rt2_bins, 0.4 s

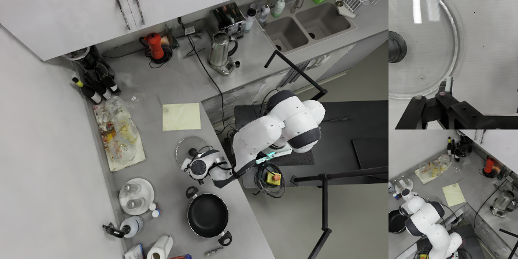R 482 185 143, -1 -1 -100, -28 96 -1, 76. Camera 506 283 1322, -1 -31 -95, -100 4 0

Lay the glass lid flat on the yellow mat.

0 134 90 122 129 128 126 35
